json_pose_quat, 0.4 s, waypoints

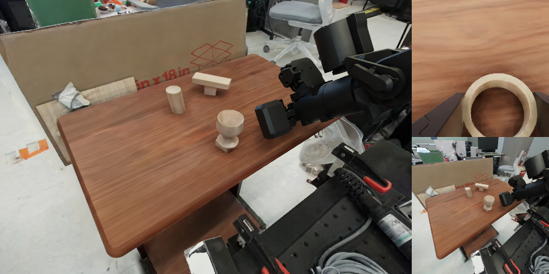R 487 -73 17, 67 -6 -74, -10 -100 -1, 36. Camera 257 275 328, 59 -41 -70, -55 -84 3
{"arm": {"position": [0.487, -0.073, 0.017], "rotation": [0.015, 0.931, -0.046, 0.362], "gripper": 0.036}}

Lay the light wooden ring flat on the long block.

{"arm": {"position": [0.488, -0.072, 0.024], "gripper": 0.000}}
